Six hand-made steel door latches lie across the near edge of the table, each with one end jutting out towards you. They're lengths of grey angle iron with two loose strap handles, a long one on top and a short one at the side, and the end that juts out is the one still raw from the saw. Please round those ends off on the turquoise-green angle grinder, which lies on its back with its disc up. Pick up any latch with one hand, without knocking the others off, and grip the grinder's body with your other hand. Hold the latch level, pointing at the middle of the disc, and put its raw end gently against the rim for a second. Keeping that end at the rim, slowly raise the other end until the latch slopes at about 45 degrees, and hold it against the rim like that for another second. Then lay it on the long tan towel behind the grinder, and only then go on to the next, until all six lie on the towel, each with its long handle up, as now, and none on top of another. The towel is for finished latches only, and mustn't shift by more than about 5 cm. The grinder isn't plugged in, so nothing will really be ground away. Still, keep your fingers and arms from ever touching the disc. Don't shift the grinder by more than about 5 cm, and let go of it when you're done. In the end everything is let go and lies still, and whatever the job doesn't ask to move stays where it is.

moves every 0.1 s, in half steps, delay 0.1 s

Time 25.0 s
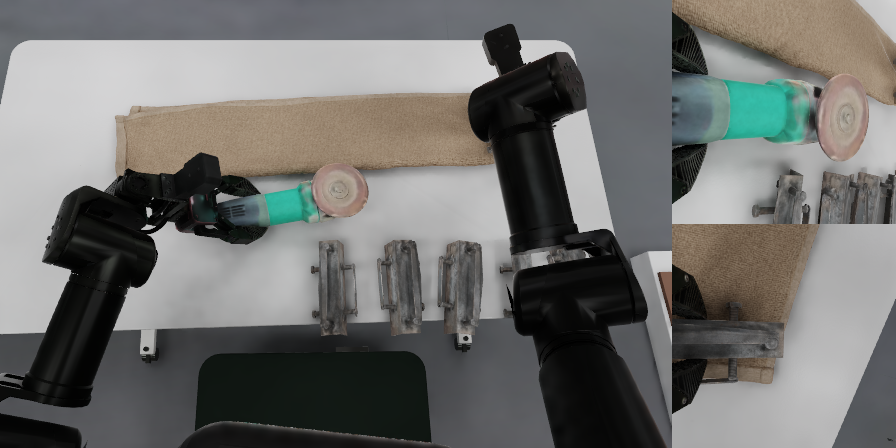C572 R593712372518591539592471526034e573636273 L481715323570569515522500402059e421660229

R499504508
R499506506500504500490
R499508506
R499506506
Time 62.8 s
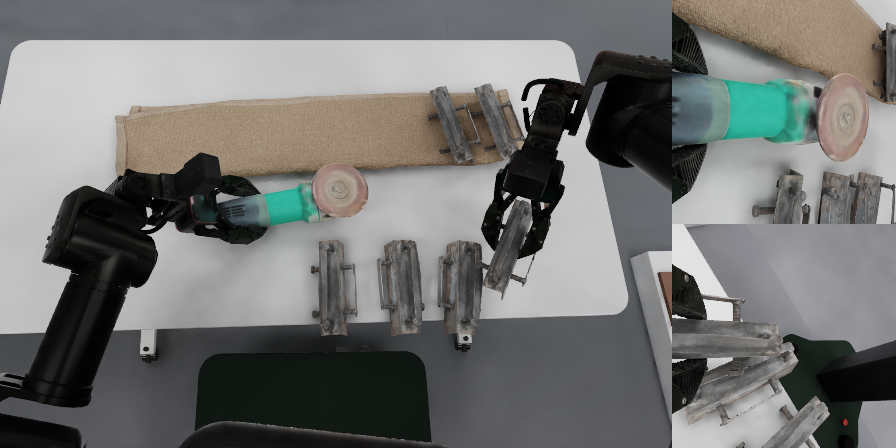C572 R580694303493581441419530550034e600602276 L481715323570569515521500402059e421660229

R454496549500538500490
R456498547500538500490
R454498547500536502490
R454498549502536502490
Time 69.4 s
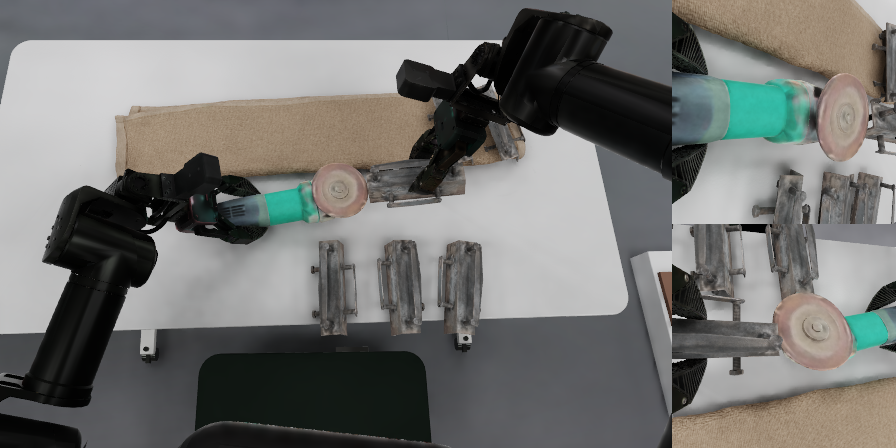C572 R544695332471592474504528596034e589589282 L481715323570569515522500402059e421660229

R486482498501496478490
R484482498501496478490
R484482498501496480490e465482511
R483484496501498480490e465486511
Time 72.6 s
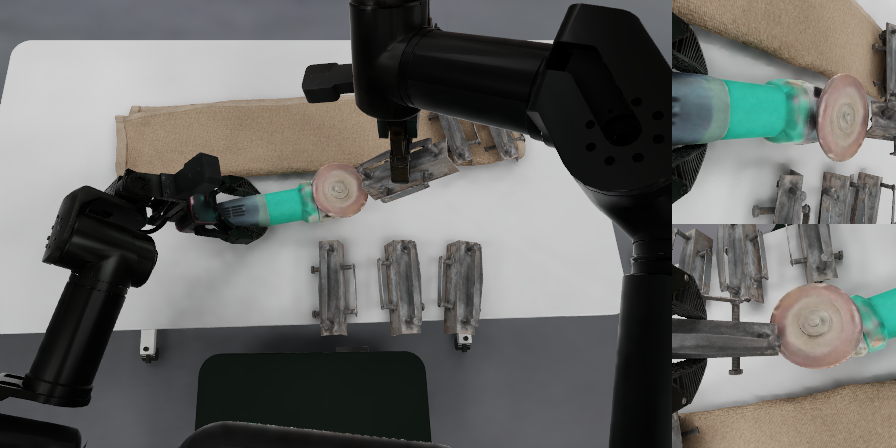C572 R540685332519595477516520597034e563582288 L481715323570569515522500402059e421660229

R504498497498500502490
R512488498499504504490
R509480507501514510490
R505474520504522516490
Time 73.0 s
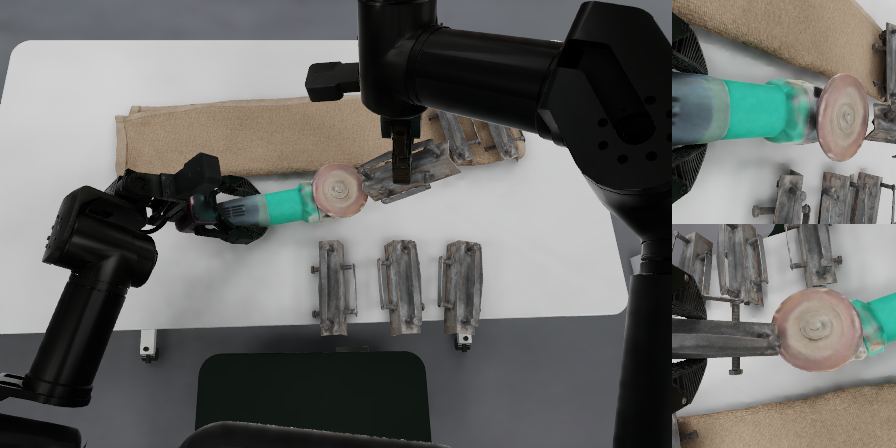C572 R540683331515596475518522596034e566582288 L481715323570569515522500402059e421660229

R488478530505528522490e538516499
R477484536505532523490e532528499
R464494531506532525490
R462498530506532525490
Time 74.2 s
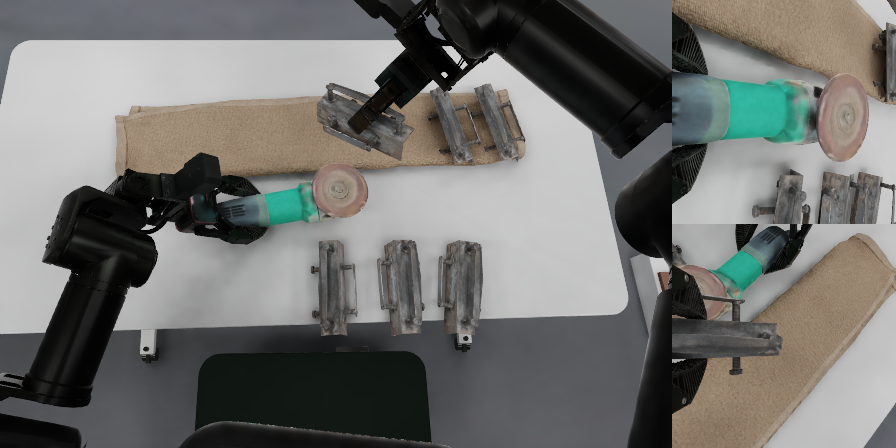C572 R518677352459591507564523573034e581595285 L481715323570569515522500402059e421660229

R442510518511532519490
R434514519511532519490
R429518514508530517490e496580486
R429524510508528513490e484580486
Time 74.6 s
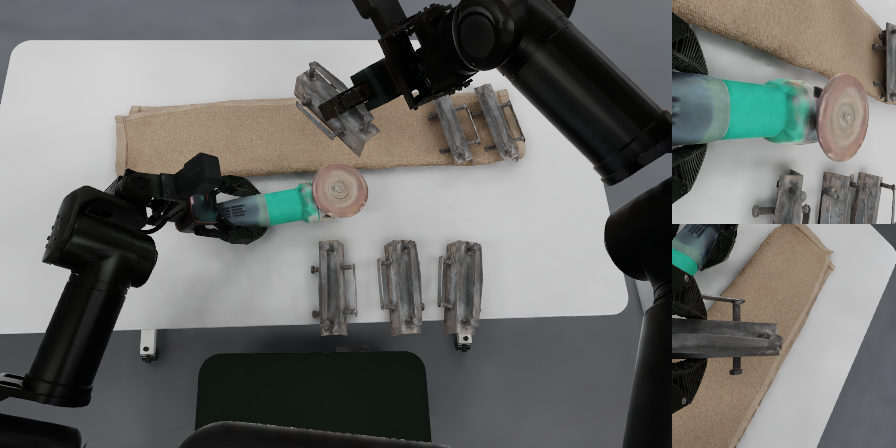C572 R505678359453583529579524557034e583608283 L481715323570569515522500402059e421660229

R437520501503520510490
R437524497501518508490
R434524507505522507490
R423528499503522508490
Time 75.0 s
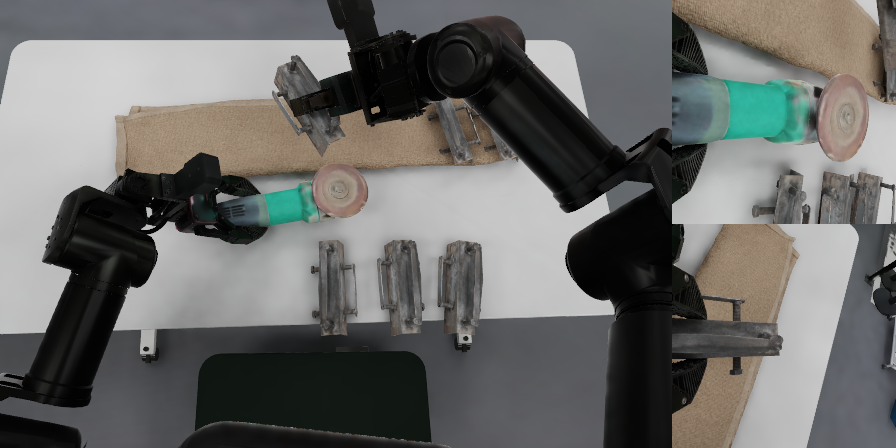C572 R493682362455580540586527544034e578618281 L481715323570569515522500402059e421660229

R425536497503520506490
R427540500503520506490
R435542499503518504490
R445552500502516502490
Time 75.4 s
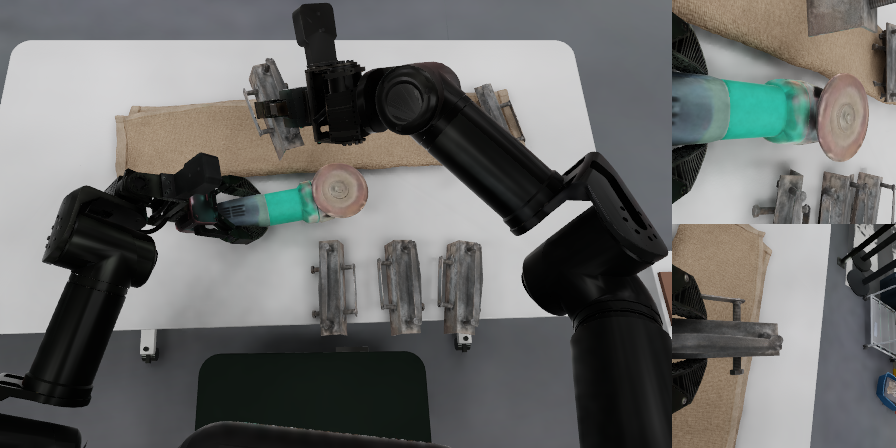C572 R482688363458577548590528533034e571626279 L481715323570569515522500402059e421660229

R452562501502514502490
R463558495500510502490
R477560493
R490558497500502500490
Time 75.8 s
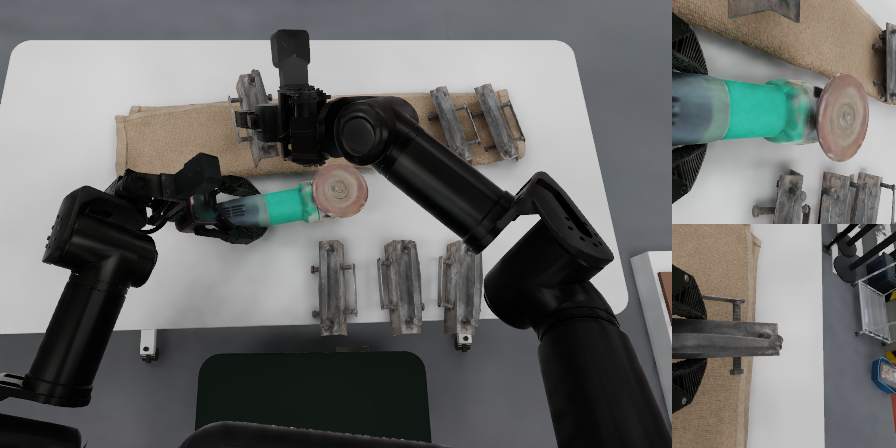C572 R475698364460576552592530526034e563631277 L481715323570569515522500402059e421660229

R495558497
R493536495
R495528497
R496528499
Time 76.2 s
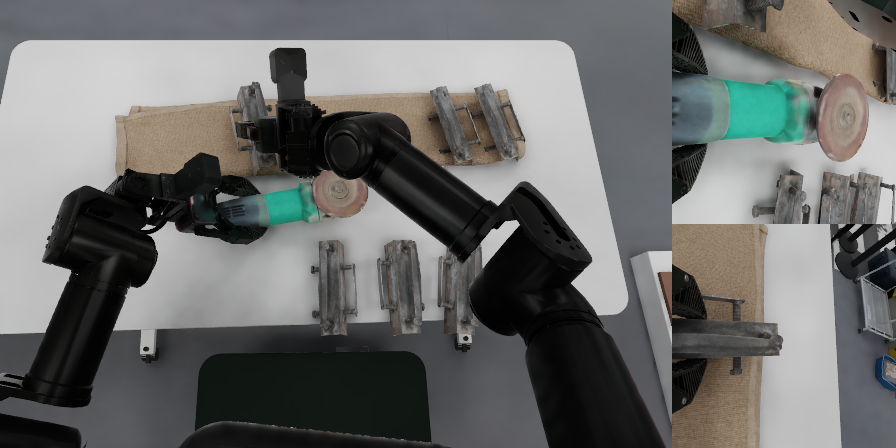C572 R474706365461576552592529526034e559633276 L481715323570569515522500402059e421660229

R497530496
R495526495
R497520496
R497520496500502500490
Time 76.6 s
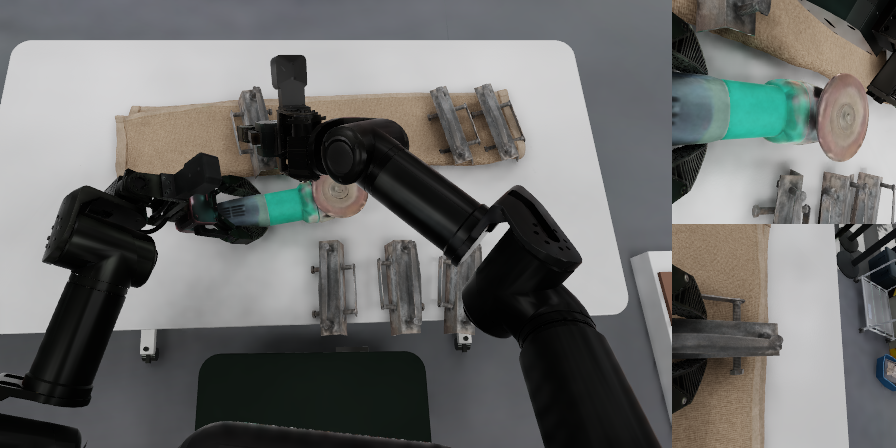C572 R475711365462576553592529525034e557634275 L481715323570569515522500402059e421660229

R495518497
R495520495e492496503
R495516495e495494505
R501512496
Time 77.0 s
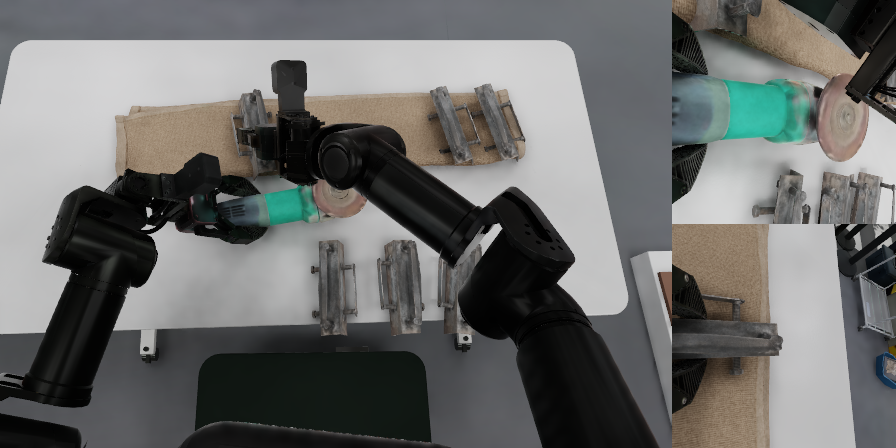C572 R474712365461575553592530524034e557634275 L481715323570569515522500402059e421660229

R503510495
R503510495
R503510495
R503510495
R503508495
R503508495
R502506498
R502506498
R502504498
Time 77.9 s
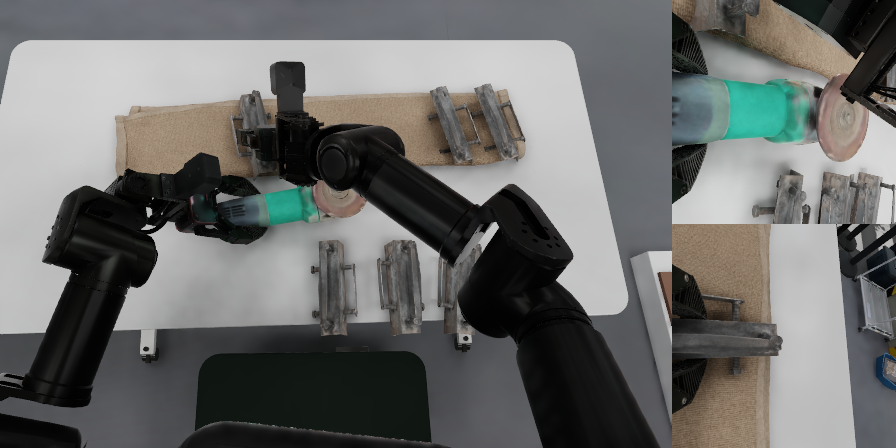C572 R474713365462575553592530525034e556633276 L481715323570569515522500402059e421660229

R502504498
R502504498
R502504498500500498514
R502504498500500498511
R502502498500500500510
hold
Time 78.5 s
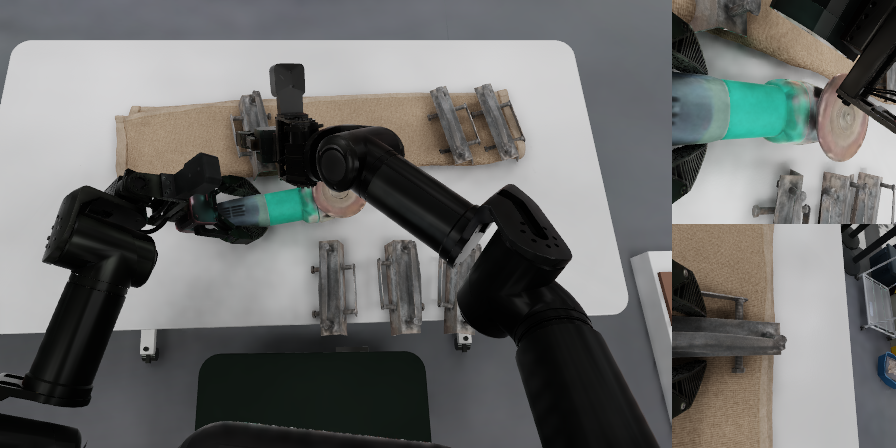C572 R474714364462576553593529525044e556633275 L481715323570569515522500402059e421660229

R498496502
R496496501
R498496500
R503482495
R511466492
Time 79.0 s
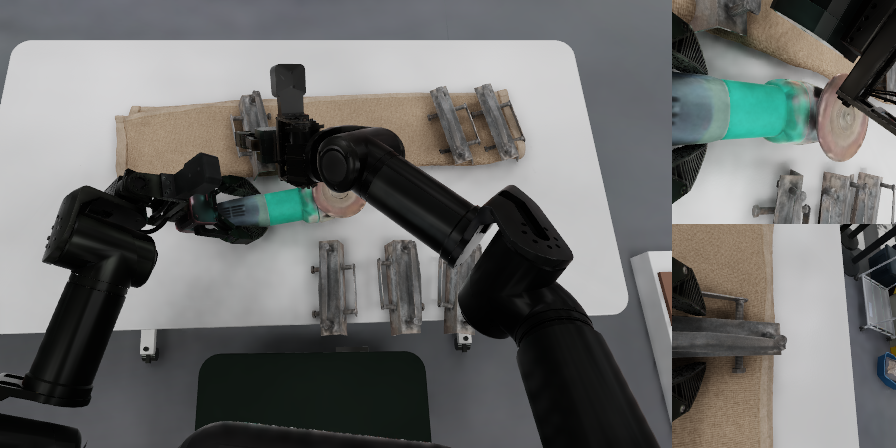C572 R475712364462576553593529525044e560633275 L481715323570569515522500402059e421660229

R522444485500496500500
R531432479500494500500
R547426475501480496500
R554428470503468493500
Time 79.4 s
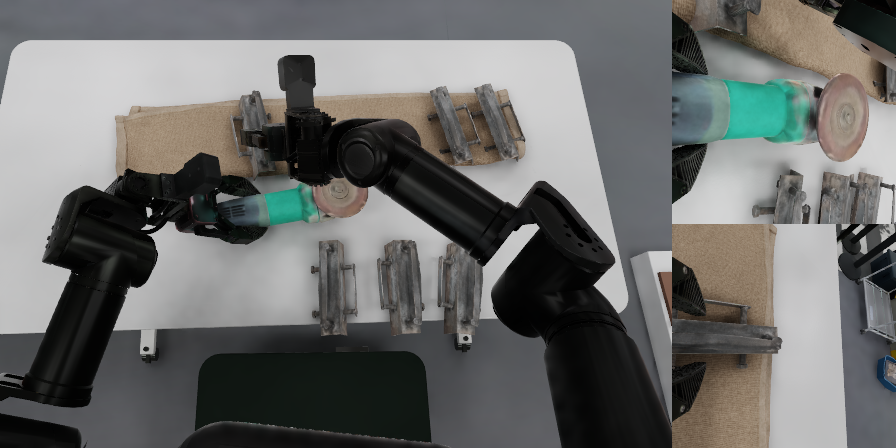C572 R480702358459577549591528531044e570631276 L481715323570569515522500402059e421660229

R561436475505464493500
R557448474507462493500
R555458474507462491500
R553462474507462491500
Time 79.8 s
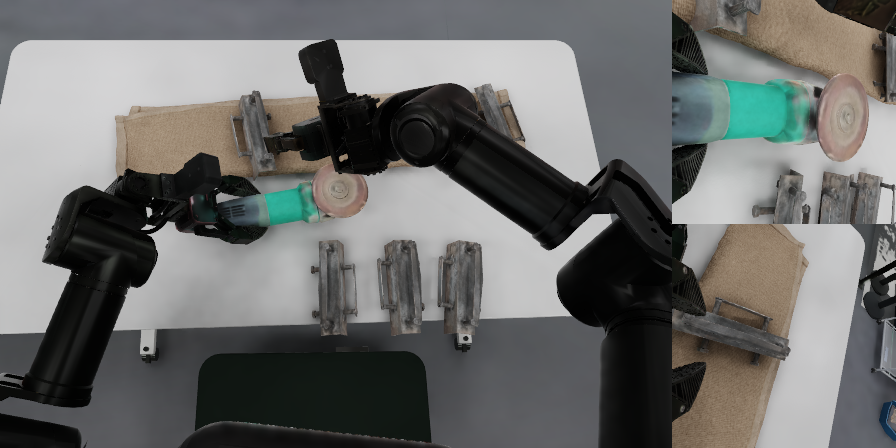C572 R492691350449578537578522559044e586621277 L481715323570569515522500402059e421660229

R551464477507462493500
R553468474507462491500
R553474474507464489500
R551476475505464489500e533466493
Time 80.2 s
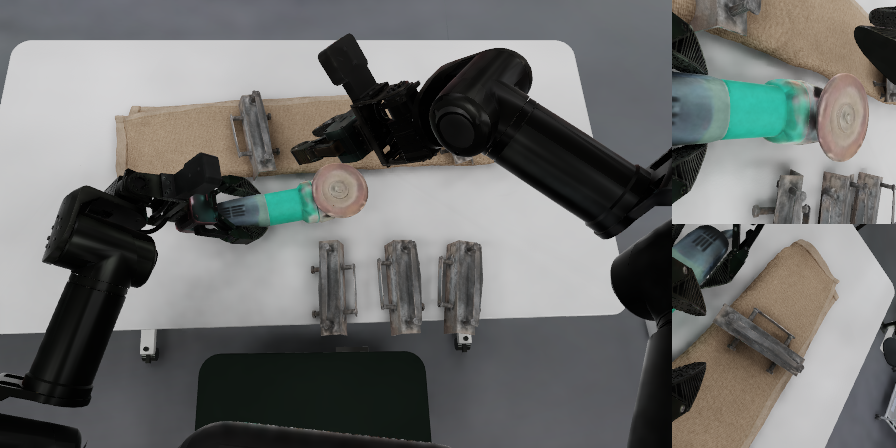C572 R500686345445579527562517577044e594614276 L481715323570569515522500402059e421660229

R551482475505462489500e529470492
R547482475505462491500
R549488473507464489500
R551490475506464487500
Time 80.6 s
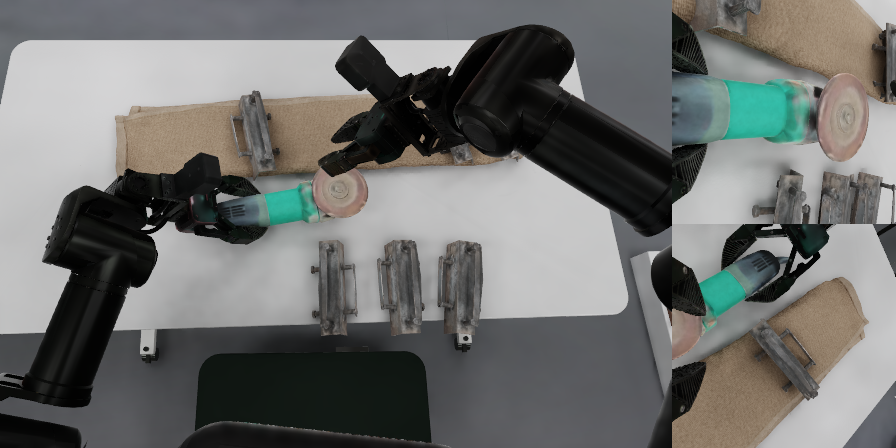C572 R510683339445583514539511591044e599607275 L481715323570569515522500402059e421660229

R549494473506462487500
R549496475506462487500
R548498471506464487500
R549498473508464487500
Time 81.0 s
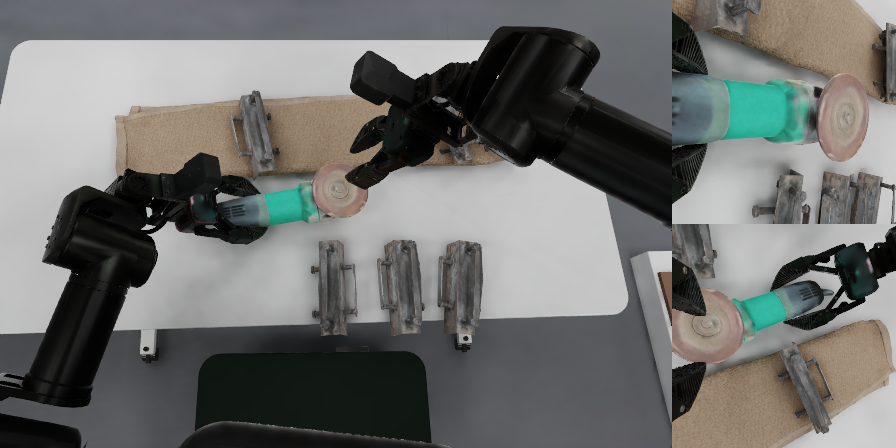C572 R519683332451587502513505599044e604601273 L481715323570569515522500402059e421660229

R548498471508464487500
R548500471508464487500
R548498471510462488500e529494476
R550498471511462490500e531498473
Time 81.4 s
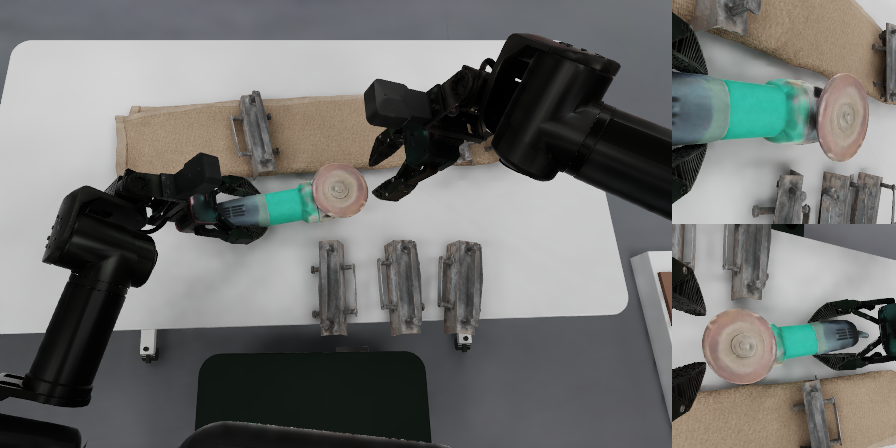C572 R529683326459591495486499599044e609598269 L481715323570569515522500402059e421660229

R548502469509464493500
R550504467511466490500
R550500469511464492500
R548500469511462494500
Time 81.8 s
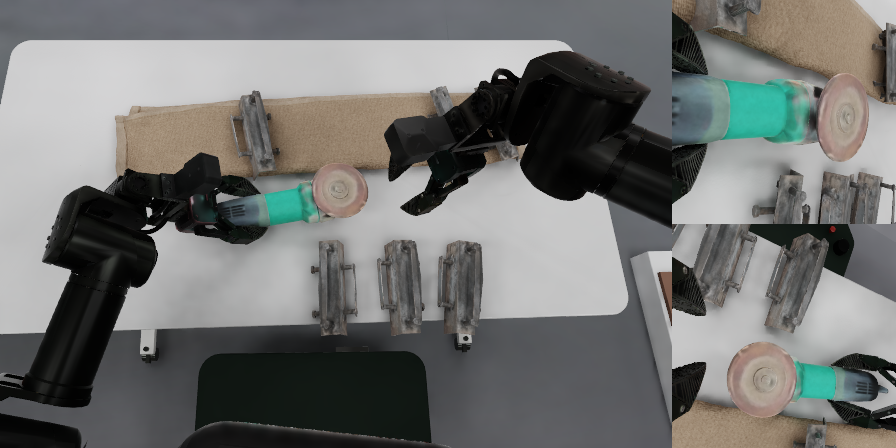C572 R538683320466594492459493591044e615597264 L481715323570569515522500402059e421660229

R552506470512464496500
R550508467510464499500
R552512468508464501500
R552514470507464503500
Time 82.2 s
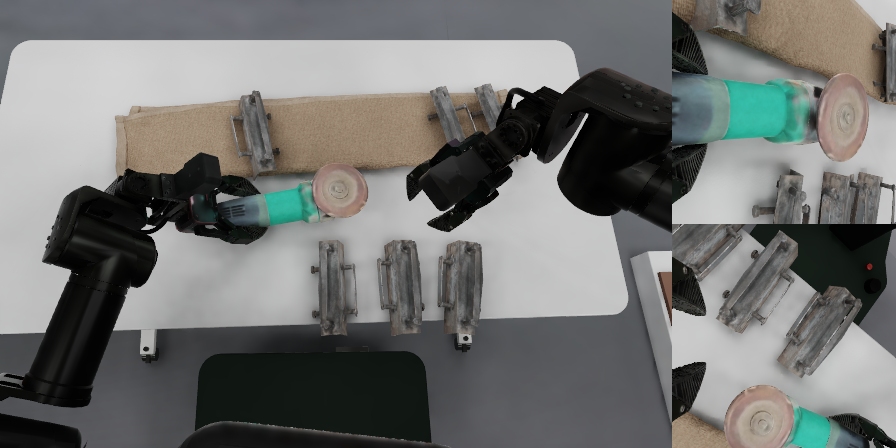C572 R548684312469595490433485573044e621596257 L481715323570569515522500402059e421660229

R556520470505464505500
R554524468503464508500
R552526470499466508500
R550526471497464508500e496524501
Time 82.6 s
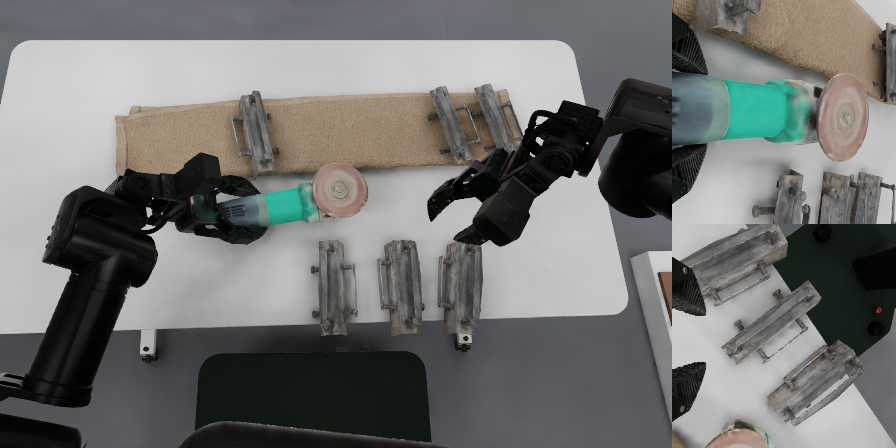C572 R559688306467593483416480551044e622599254 L481715323570569515522500402059e421660229

R548528471497464508500e490528512
R546532471495464509500
R526520484497480505500
R521516489499484504500
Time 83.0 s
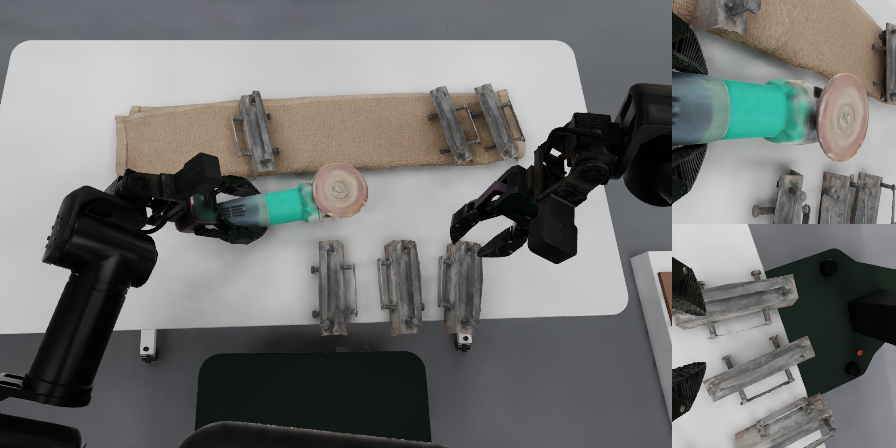C572 R566693301467591475409477535044e620602257 L481715323570569515522500402059e421660229

R523514481497478507500
R530518484497478505500
R515512494498488502500
R509508495498490502500
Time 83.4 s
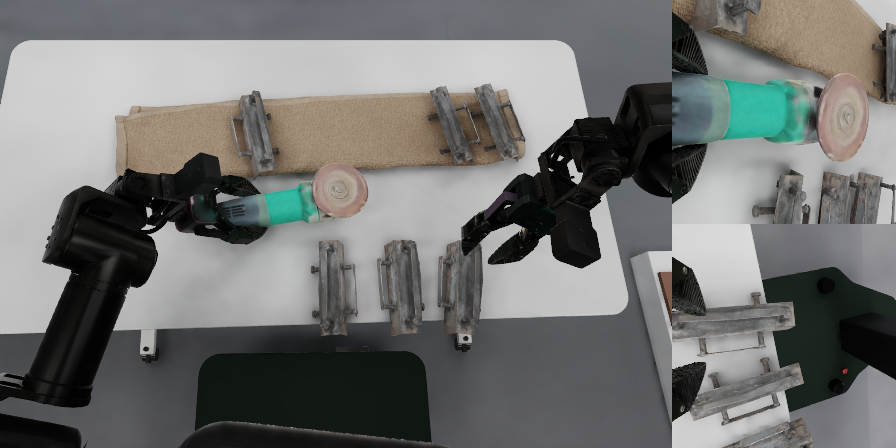C572 R571695298468589468406474521044e617605260 L481715323570569515522500402059e421660229

R511506490499488504500
R513508492498490502500
R511508494498490502500
R509508495498490502500
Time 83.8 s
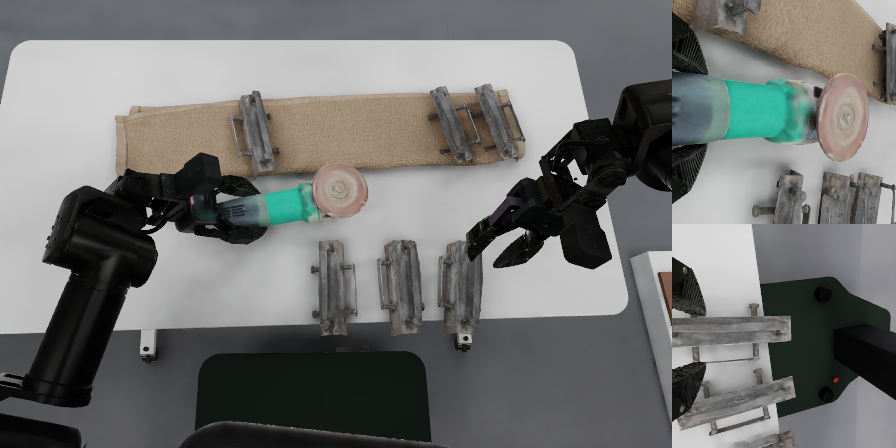C572 R573697296469588465405472515044e615606262 L481715323570569515522500402059e421660229

R509508495498492502500
R509506493498492502500
R504504497498494502500
hold
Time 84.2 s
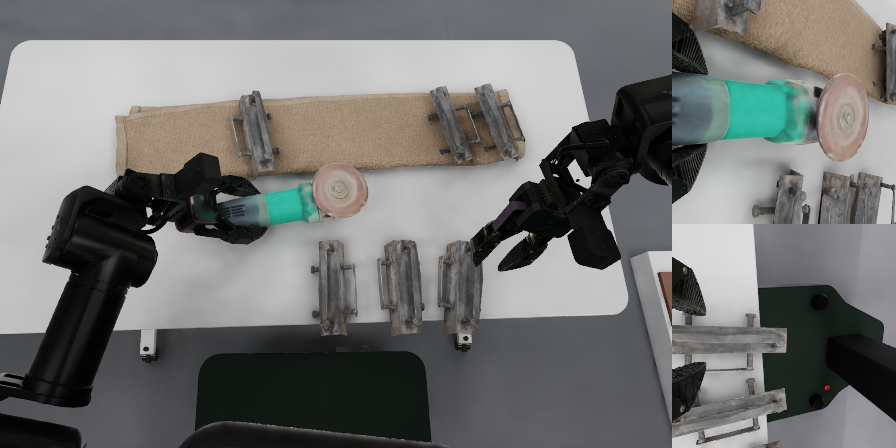C572 R575698295470587462405471510044e613608264 L481715323570569515522500402059e421660229

hold
hold
hold
R495512495
R492524489
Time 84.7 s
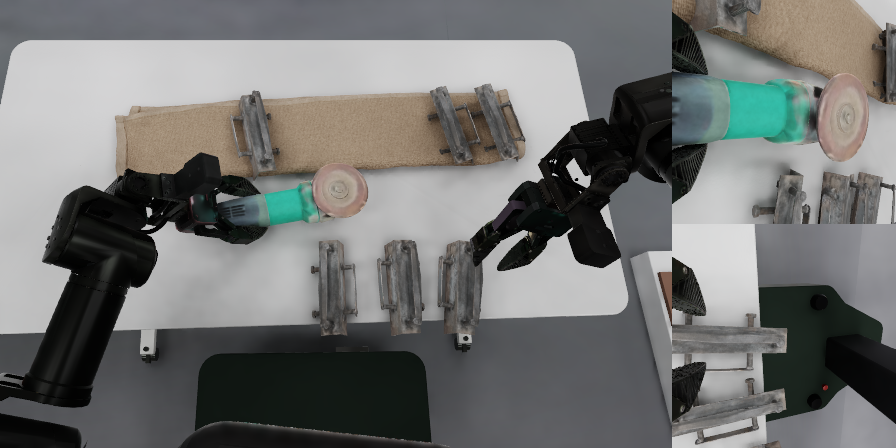C572 R574699295470587462405471510044e612610264 L481715323570569515522500402059e421660229

R487540480
R484546476
R487530482
R490524485
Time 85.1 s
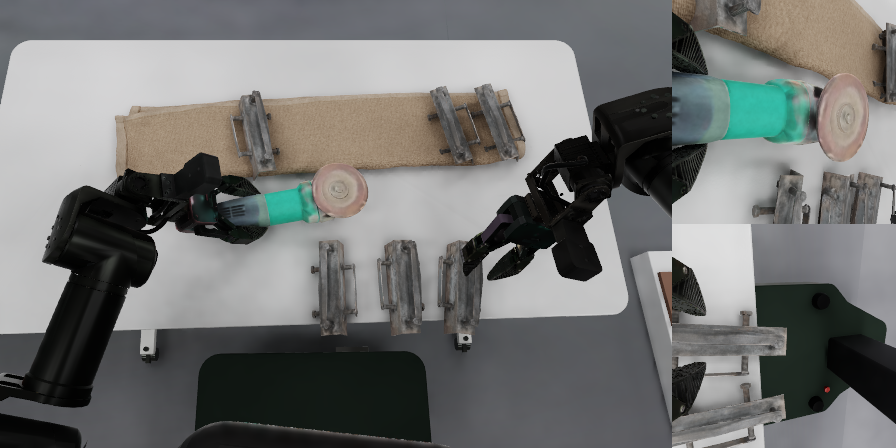C572 R572706291470587462405471510044e612613263 L481715323570569515522500402059e421660229

R490526487
R490528483
R492518489e504496497
R493514493e502494500
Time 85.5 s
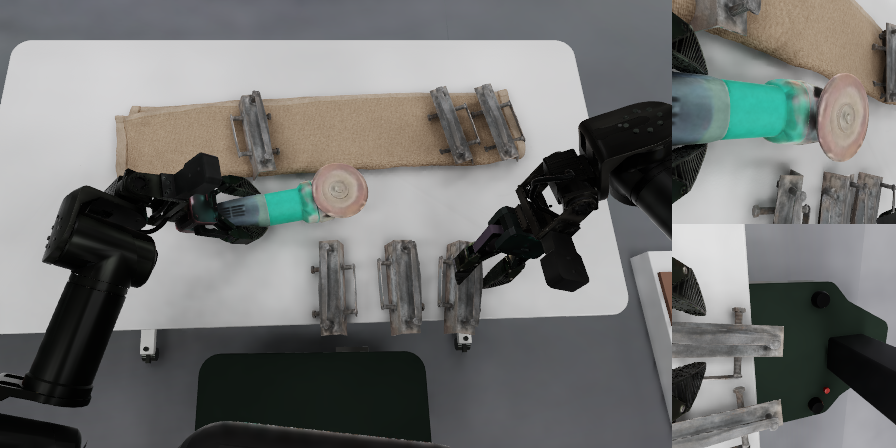C572 R570711289469587462405471510044e612615262 L481715323570569515522500402059e421660229

R497512496
R495512495
R495514493
R493514493
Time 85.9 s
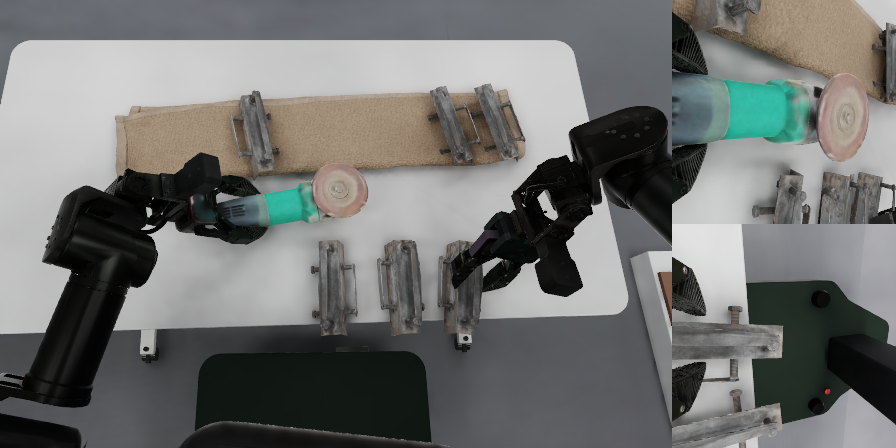C572 R570713288470587462405471510044e612615262 L481715323570569515522500402059e421660229

R493514493
R493508495
R496502499500502500460e502492502
R498500500500502500460e502490502
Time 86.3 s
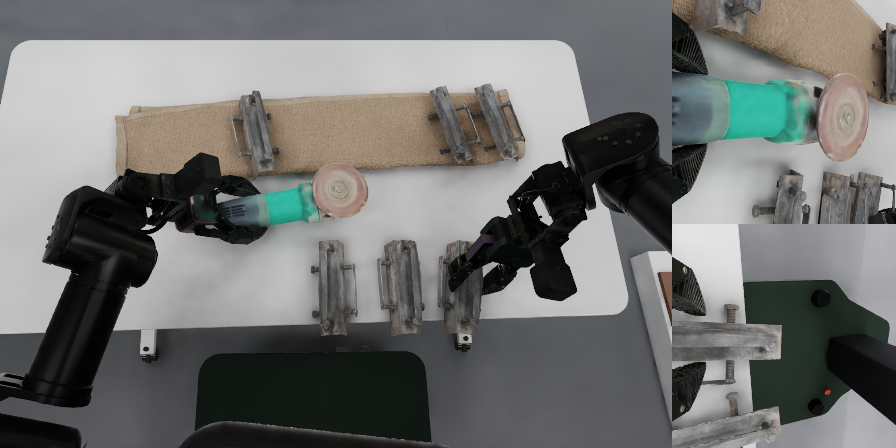C572 R568715287469587462405471511035e612615262 L481715323570569515522500402059e421660229

R502498502500500500464
R500498502500500500466
R500498502502500500466
R498498502502500500466
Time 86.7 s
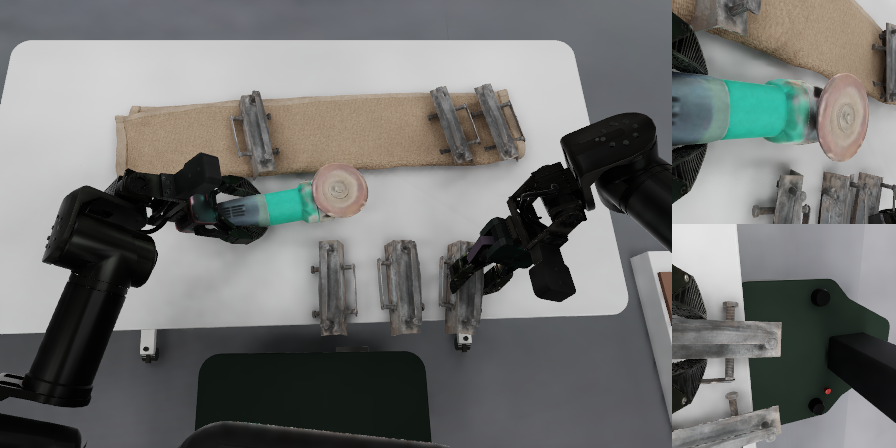C572 R569715287469587462405471510034e612615262 L481715323570569515522500402059e421660229

hold
hold
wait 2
R500482500
R500466498
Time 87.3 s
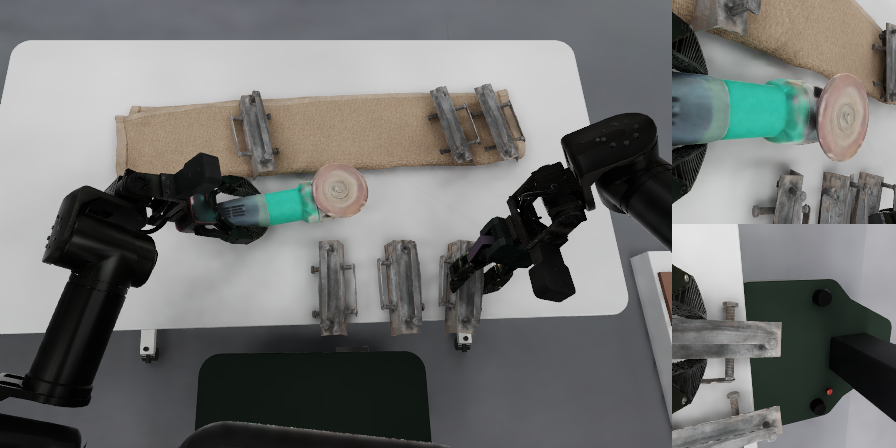C572 R569713287470588462405471510034e614612261 L481715323570569515522500402059e421660229

R499442504500502500490
R499426508500504500490
R493432533502520502490
R487448552502534500490
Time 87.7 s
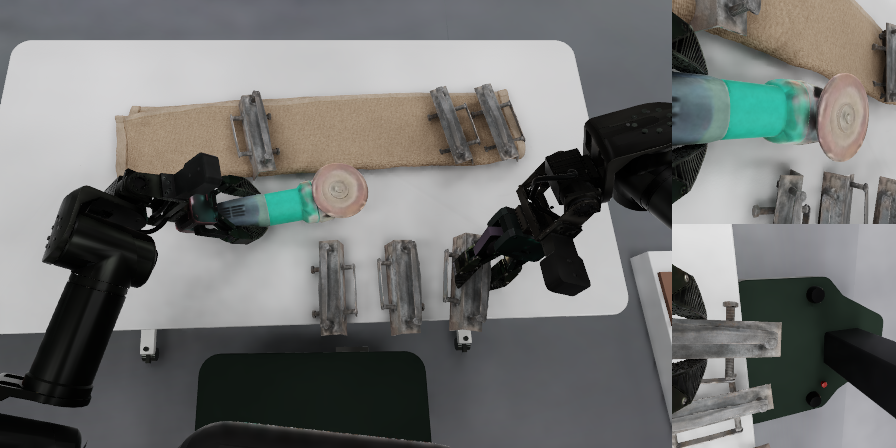C572 R567702290467587464406471517034e617608259 L481715323570569515522500402059e421660229

R486468555500538500490
R481480553500536500490
R484490555500536500490
R482492555500536500490
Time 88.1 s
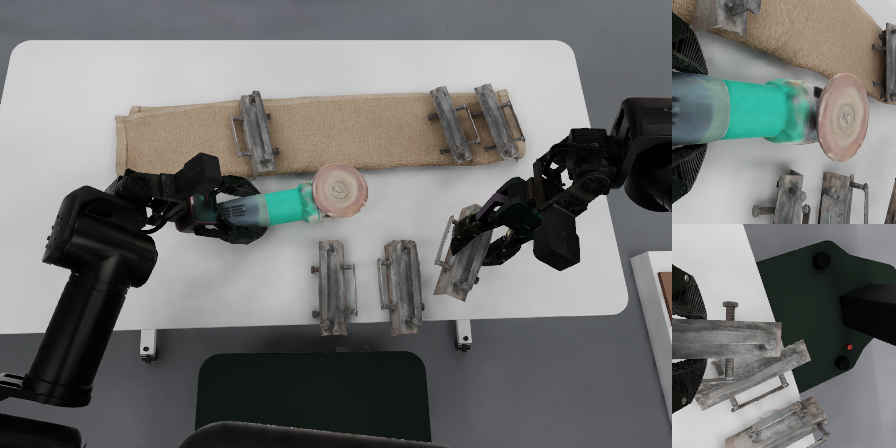C572 R564697302459587475414471542034e620605257 L481715323570569515522500402059e421660229

R484494555500538500490
R481492553500538500490
R482492555502538500490
R478492556502536502490
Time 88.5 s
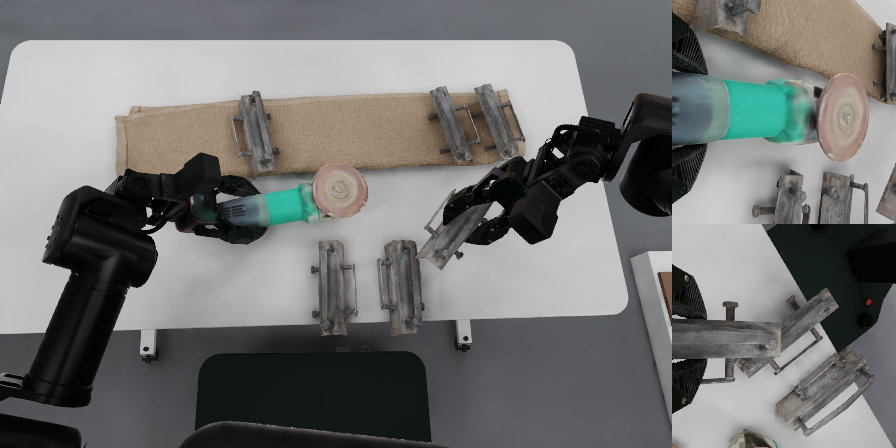C572 R560696315454588489431472567034e621604256 L481715323570569515522500402059e421660229

R480492555500536502490
R480492555500538502490
R477492554502538500490e503508493
R475492552502536500490e499510496
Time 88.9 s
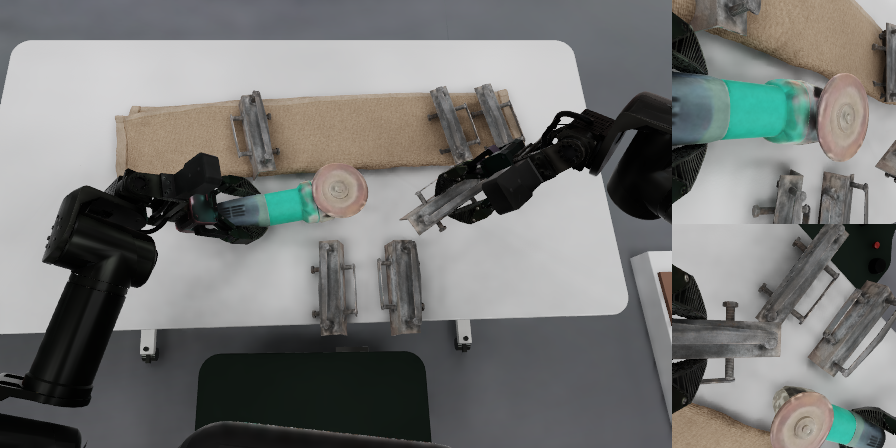C572 R556695327453588503452471583034e621604255 L481715323570569515522500402059e421660229

R482496527500520502490
R483502521500518502490
R482502529500524500490
R477498525500522500490
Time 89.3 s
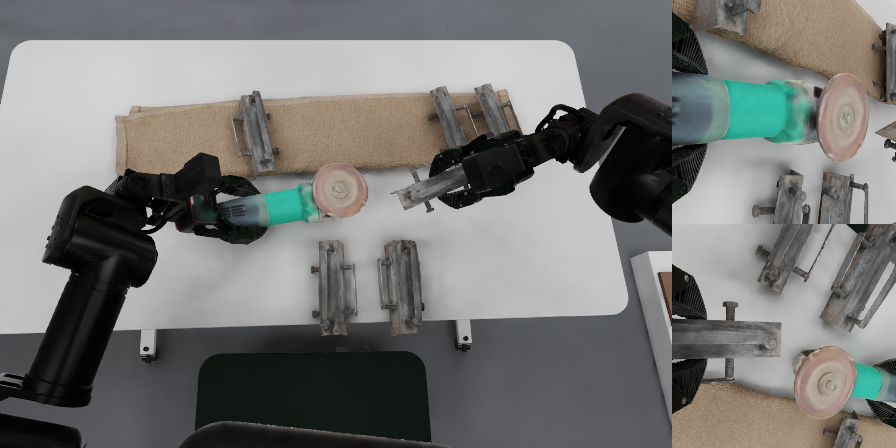C572 R554696332454588510465471589034e621605255 L481715323570569515522500402059e421660229

R476502514500516502490
R478504505500512502490
R480508501500510500490
R482506501500508500490
